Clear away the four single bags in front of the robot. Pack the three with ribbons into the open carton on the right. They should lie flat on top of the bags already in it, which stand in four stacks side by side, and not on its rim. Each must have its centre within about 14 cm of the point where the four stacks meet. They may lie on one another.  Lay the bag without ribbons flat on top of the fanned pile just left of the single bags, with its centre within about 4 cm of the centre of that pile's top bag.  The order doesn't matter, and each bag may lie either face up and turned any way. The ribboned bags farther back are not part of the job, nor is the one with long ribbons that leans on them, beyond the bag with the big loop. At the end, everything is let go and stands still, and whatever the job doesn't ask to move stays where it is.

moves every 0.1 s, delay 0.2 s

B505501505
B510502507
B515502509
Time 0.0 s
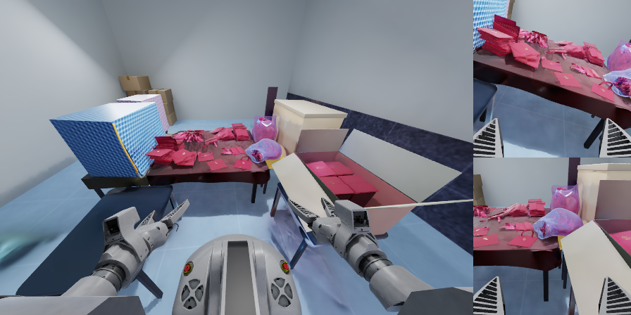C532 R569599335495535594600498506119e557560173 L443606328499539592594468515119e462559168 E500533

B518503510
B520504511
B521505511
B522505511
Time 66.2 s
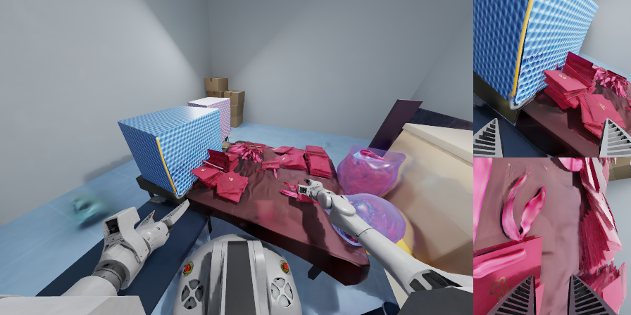C532 R617659418517550585509414549041e598599262 L442611333499539592594468514119e460565172 E500533

R504505499
R500505498
R498507497
R495506495
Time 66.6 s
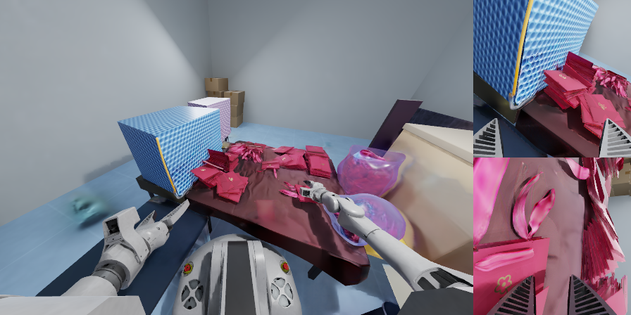C532 R618662419510550586505413550041e600598263 L442611333499539592594468514119e460565172 E500533

R493506492
R490506487
R489506483
R488506477
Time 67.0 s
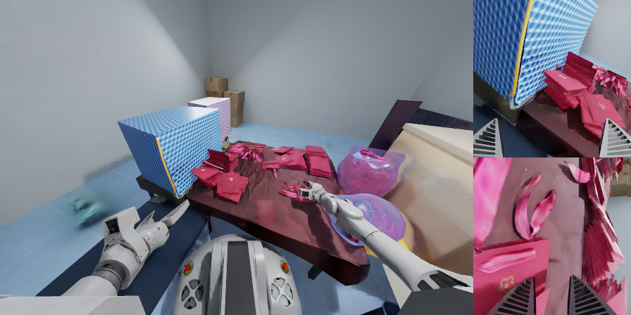C532 R616662418510549587505413549041e600598261 L442611333499539592594468514119e460565172 E500533

R487506473
R487506467
R488507463
R488507462
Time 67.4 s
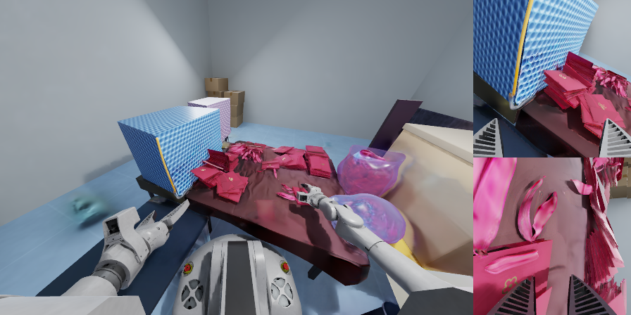C532 R610662410509549587505413548041e600599252 L442611333499539592594468514119e460565172 E500533

R489507462
R488507462
R488507461
R488506461
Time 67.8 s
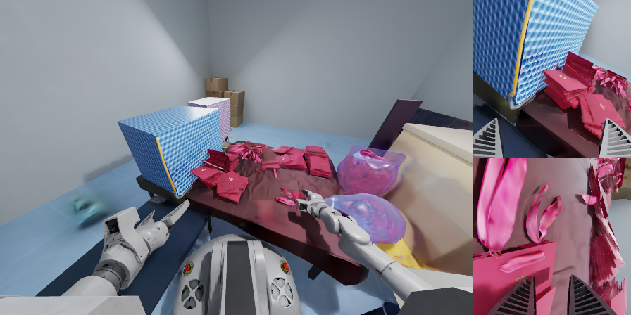C532 R605662397509549587505413548041e601598240 L442611333499539592594468514119e460565172 E500533

R488506462
R488506462
R489507462
R489507462
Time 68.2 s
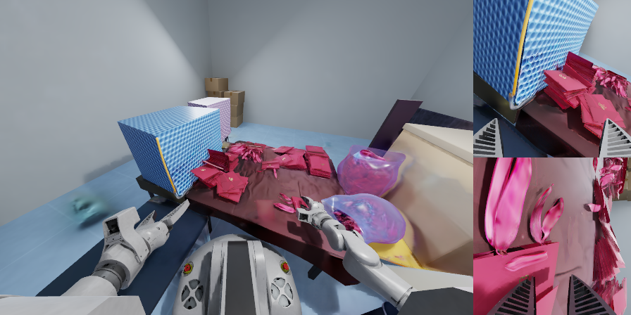C532 R600662383509549587504413548041e601596228 L442611333499539592594468514119e460565172 E500533

R488506462
R488506461
R488506461
R488506462
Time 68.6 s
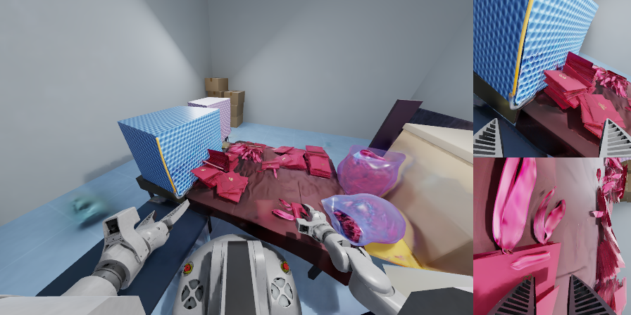C532 R595662370509548587504413548040e600592216 L442611333499539592594468514119e460565172 E500533

R488506462
R488506461
R487506461
R490507469
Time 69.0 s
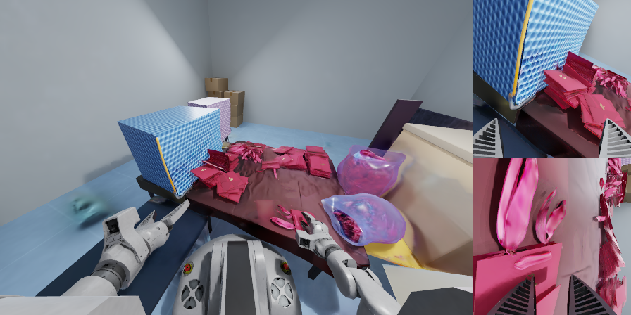C532 R590662357509548587504412548041e599588206 L442611333499539592594468514119e460565172 E500533

R494506476e501489487
R498506485e503493494
R500506492
R501505495
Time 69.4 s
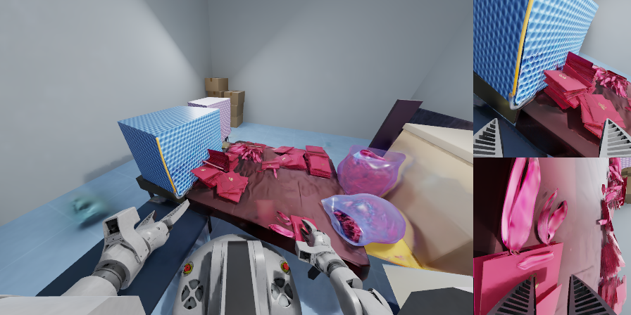C532 R586662347510548587504412548041e598583199 L442611333499539592594468514119e460565172 E500533

R501505495
R501506495
R501506495
R501505496
R501505496
R501505496
R501505496
R501505496
R501504496
R501504497
R501505497
R501505497
R501504497
R500505493
R500505489
R499505483
R498505479
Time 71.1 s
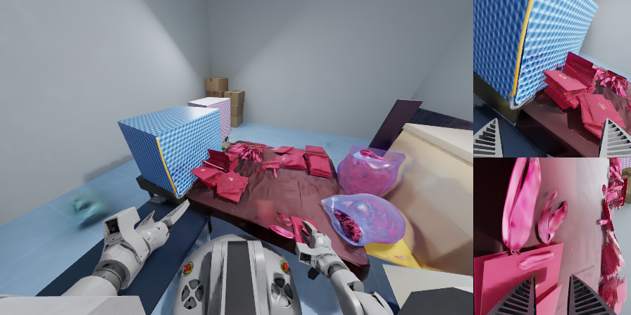C532 R586662346510548587504412548041e598582198 L442611333499539592594468514119e460565172 E500533

R499505479
R499505481
R500496487
R500487491
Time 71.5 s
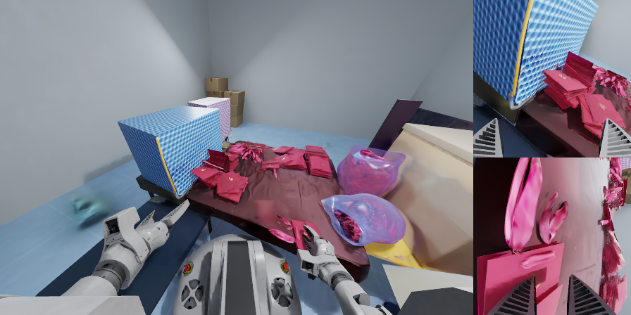C532 R585662340510548587505412548040e598579194 L442611333499539592594468514119e460565172 E500533

R496485483504500499500
R492487474509500498500
R487497463511501498500
R486499460512501498500
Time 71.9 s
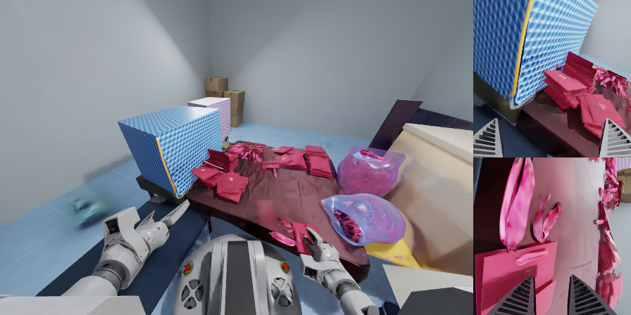C532 R584658334510546588505411546041e597574190 L442611333499539592594468514119e460565172 E500533

R486500460512501498500
R486500461512501498500
R491500477507500499500
R497500493
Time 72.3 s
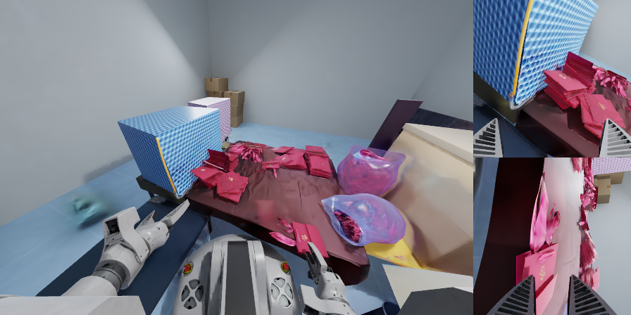C532 R579657318512530595503404529041e589570182 L442611333499539592594468514119e460565172 E500533

R499497501
R500497501
R500497502
R500498501
hold
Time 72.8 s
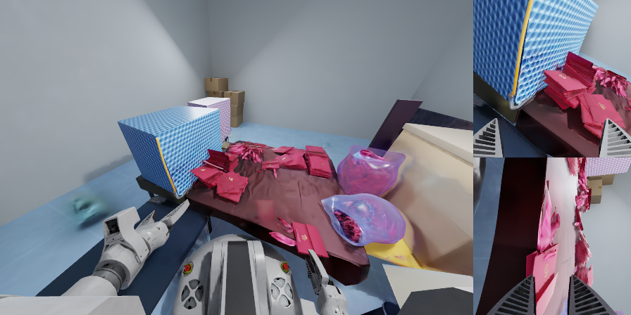C532 R577658314512526596503404526041e585570181 L442611333499539592594468514119e460565172 E500533

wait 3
R500508500
R500517500
R499521502
R499522502
R500516504
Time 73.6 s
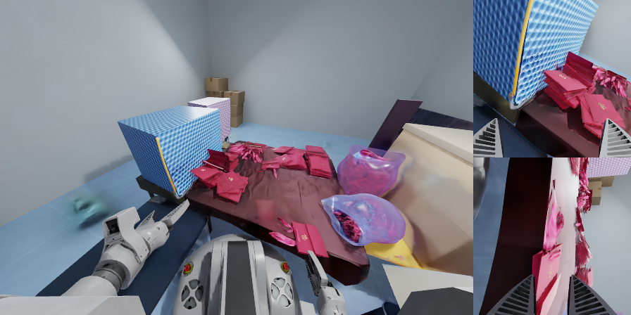C532 R577662313512526596502403525041e584572182 L442611333499539592594468514119e460565172 E500533

R501510506
R502505515
R503503523
R504502527499501501495
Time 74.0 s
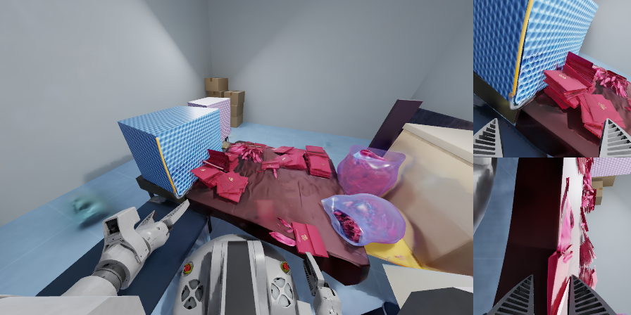C532 R578667315512525596502403525041e583577185 L442611333499539592594468514119e460565172 E500533

R505501528500501500495
R505495518500501500461
R504490507500501500464
R502490501500501500485
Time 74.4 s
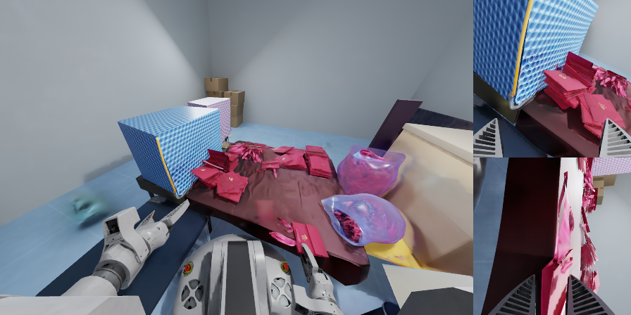C532 R578668325512526596503403526026e583581188 L442611333499539592594468514119e460565172 E500533

R502495498499500500494
R502489498499500500495
R502482498499500500495
R501478498
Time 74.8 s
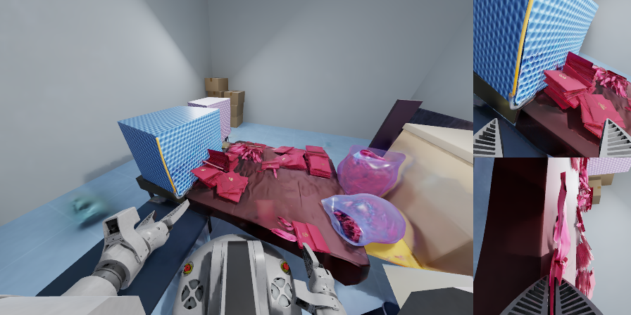C532 R578663326512525596503403525005e585579188 L442611333499539592594468514119e460565172 E500533

R501477498
R501486498
R502496498
R502501499
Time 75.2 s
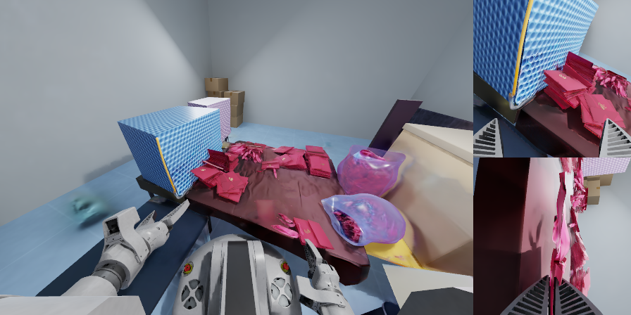C532 R578654326512526596503403525004e587574185 L442611333499539592594468514119e460565172 E500533

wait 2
R520481491500508500496
R539461483500516499496
R546453477500519500496
R547453476500519500496
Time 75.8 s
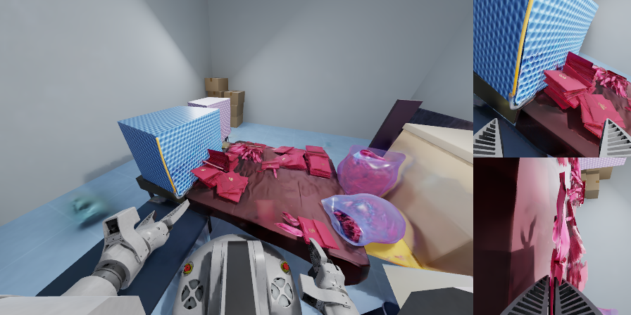C532 R584648324519525595504403525004e586571182 L442611333499539592594468514119e460565172 E500533

R546456471500520500496
R547458467500521500496
R548463459500522500496
R546468454500523500496
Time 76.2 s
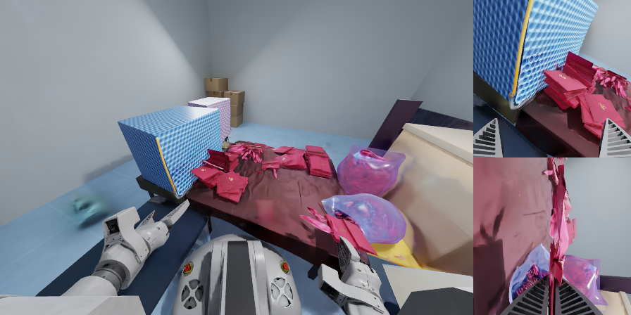C532 R602629316543524587510403522004e579561174 L442611333499539592594468514119e460565172 E500533

R543471451501523499496
R543473449501523499496
R540478444500524500496
R538482440500525500496e448487503
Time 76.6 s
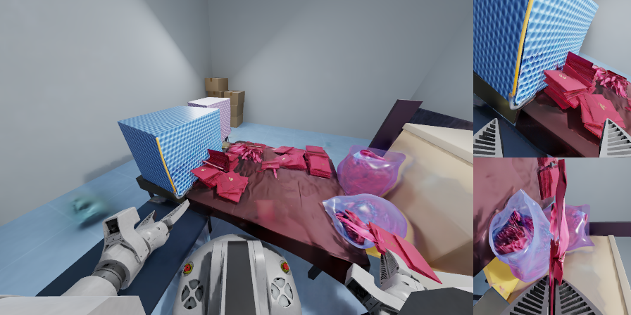C532 R621616299568523569516403517004e566554170 L442611333499539592594468514119e460565172 E500533

R535488437500525500496e442490508
R532494434500526501496
R533494435500526500496
R535494436500526500496
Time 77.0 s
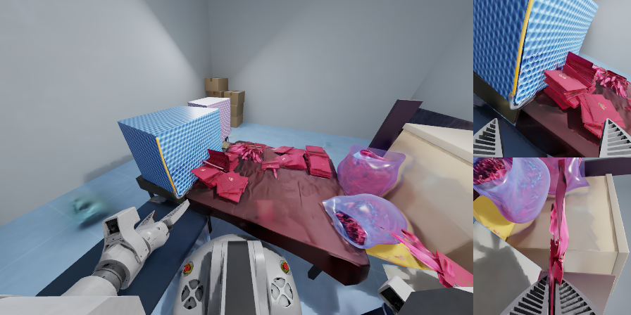C532 R636609276588523542520403510004e548551171 L442611333499539592594468514119e460565172 E500533

R541499443501526503496e478538525
R546501450501526504496e487557535
R537502464502520504496
R529507474503516504496
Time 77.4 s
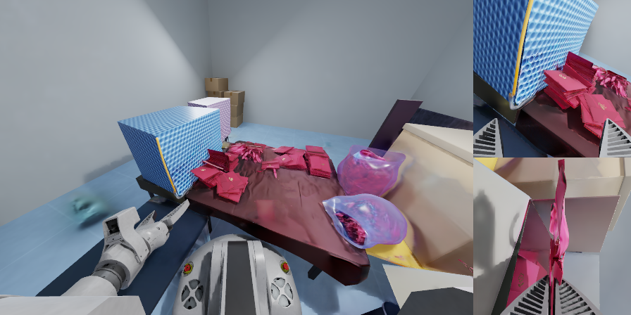C532 R654607252597523508523403504004e538559178 L442611333499539592594468514119e460565172 E500533

R525506481502513502496e492541538
R523507482502512503496e492539542
R536513478502511504496
R549516474502511504496
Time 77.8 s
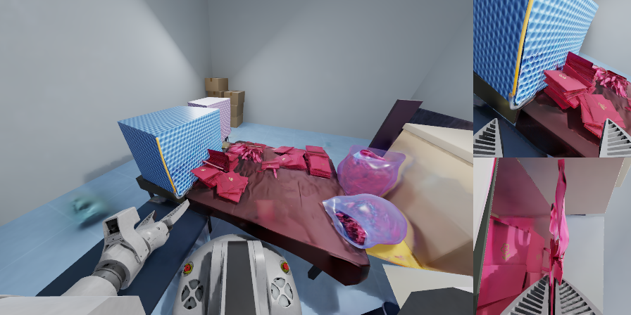C532 R668606239596526486526403498004e538579192 L442611333499539592594468514119e460565172 E500533

R555519476503510504496
R556521478503510504496
R542522487502506502496e526527534
R527525498502502502496e507517530
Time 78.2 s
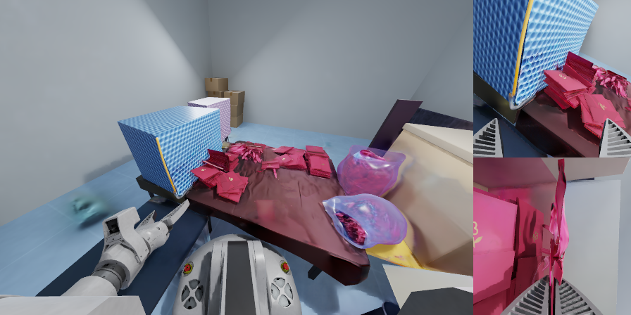C532 R688611226590530470529405492004e548593204 L442611333499539592594468514119e460565172 E500533

R515529500
R513528499
R507516500
R502508503
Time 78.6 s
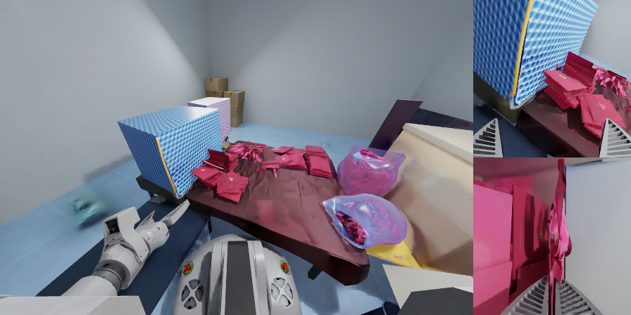C532 R700620222588532467531405489004e554600213 L442611333499539592594468514119e460565172 E500533

R500504503
R500504503
R500504503
R500504503
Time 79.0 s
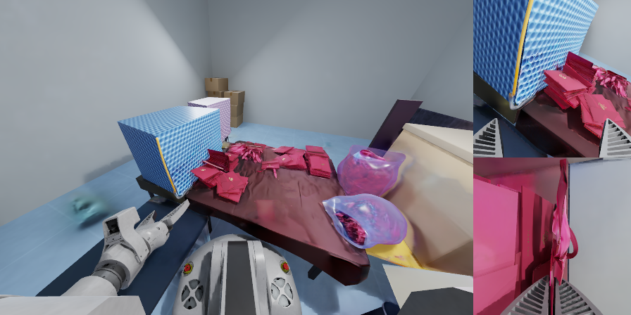C532 R701622222589532466530405489004e554601214 L442611333499539592594468514119e460565172 E500533

R500503503
R500503502
R500503502
R500502501
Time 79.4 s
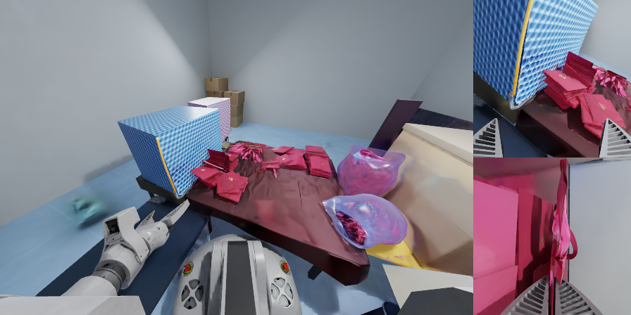C532 R701623222589532467530405489004e554601214 L442611333499539592594468514119e460565172 E500533

hold
hold
hold
hold
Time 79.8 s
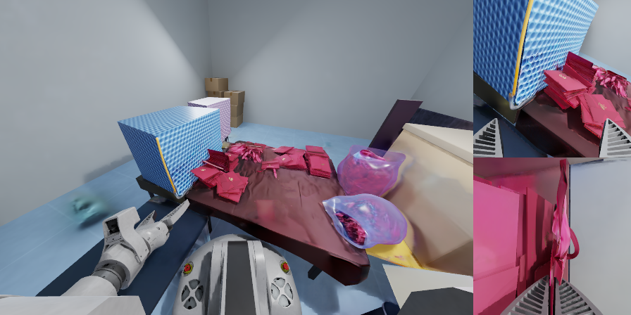C532 R701623222589533467531405489004e554601214 L442611333499539592594468514119e460565172 E500533

hold
hold
R499501500500500500520
R499501500500500500520
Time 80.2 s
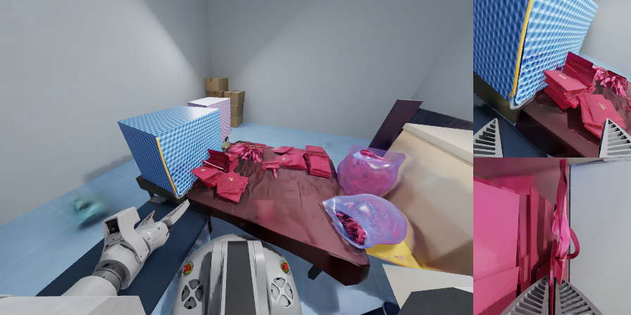C532 R701623222589533467531405489004e554601214 L442611333499539592594468514119e460565172 E500533

R500498499499500499515
R501496499
R501497499
R500497499
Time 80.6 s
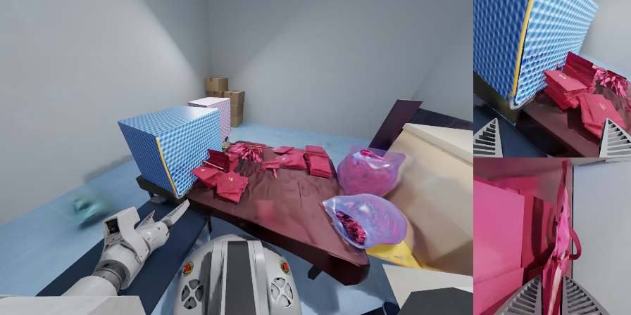C532 R701624223588534467532406489022e554601214 L442611333499539592594468514119e460565172 E500533

R500497499
R490495503
R480493508
R475493507
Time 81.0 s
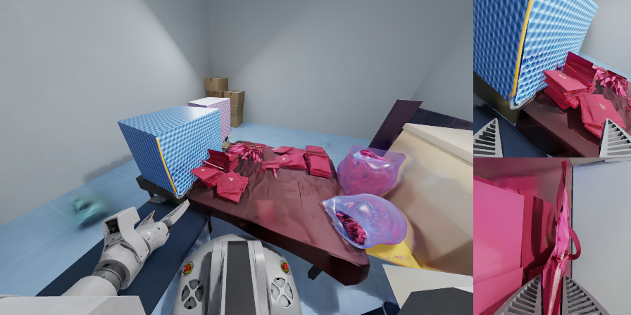C532 R700623223589533467531406489022e553600214 L442611333499539592594468514119e460565172 E500533

R475491505
R481474503501501502520
R487457501502501503520e501502504
R493448502502500503528
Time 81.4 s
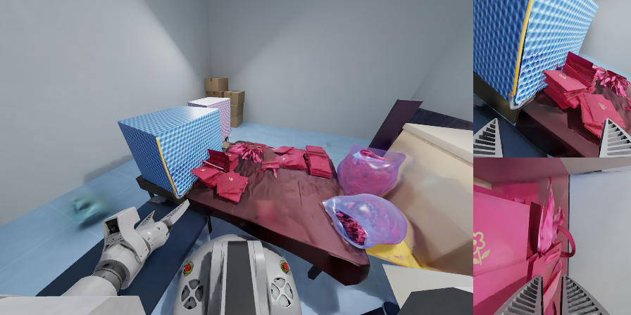C532 R691619227589533467531406490027e549599214 L442611333499539592594468514119e460565172 E500533

R494449505502500503520
R497470505502500501510
R500491505e500503508
Re497501505
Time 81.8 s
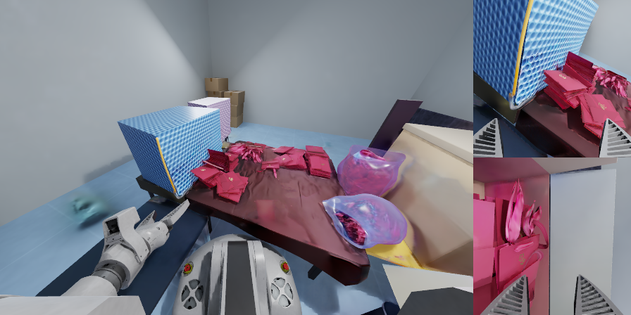C532 R688600227587537467535407488058e551601217 L442611333499539592594468514119e460565172 E500533

hold
hold
hold
hold
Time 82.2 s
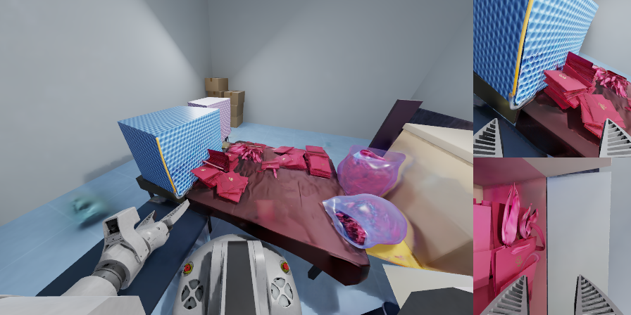C532 R687599227587537467535407487058e551602219 L442611333499539592594468514119e460565172 E500533

hold
hold
hold
hold
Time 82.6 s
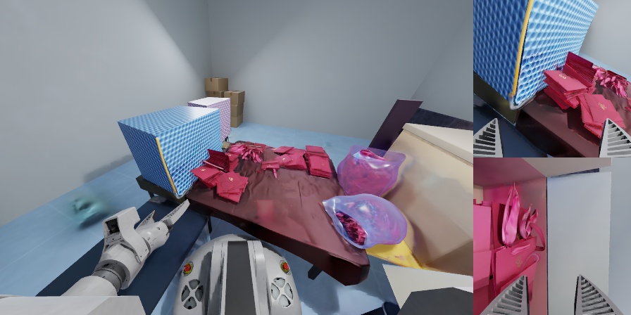C532 R688599227587537467535407487058e551602219 L442611333499539592594468514119e460565172 E500533

hold
hold
hold
hold
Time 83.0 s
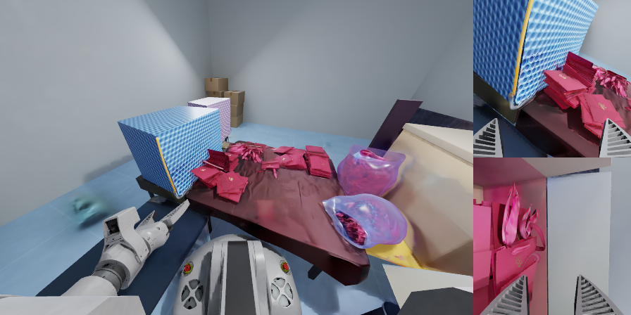C532 R688599227587537467535407487058e551602219 L442611333499539592594468514119e460565172 E500533

hold
hold
hold
hold
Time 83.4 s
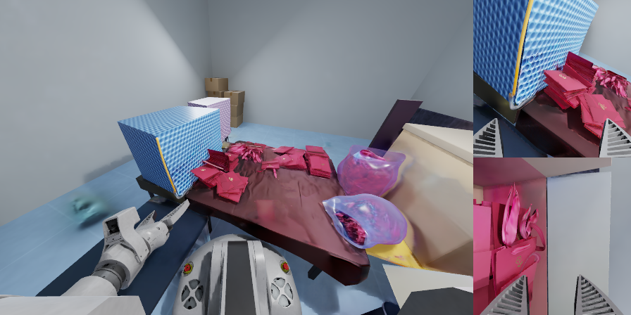C532 R688599227587537467535407487058e551602219 L442611333499539592594468514119e460565172 E500533

done
